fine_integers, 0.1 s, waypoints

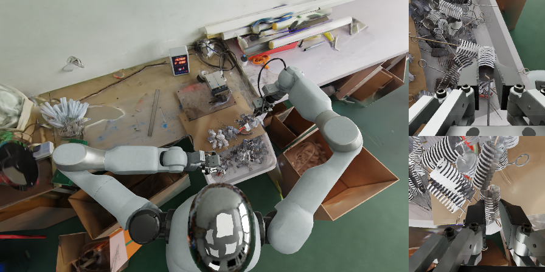R 564 -228 85, -12 29 -95, 93 37 -1, 17. L 262 -44 105, 9 -69 -71, -99 -14 0, 17. Camera 31 37 1090, 37 1 -93, 4 -100 1
56450,-22816,8500,-16040,-23726,-2463,1693,26247,-4356,10497,19023,-16561,7724,1744

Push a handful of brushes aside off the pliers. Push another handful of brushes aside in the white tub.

59770,-20254,8252,-16071,-23804,-2486,0,25781,-9285,9715,19823,-16848,7229,0
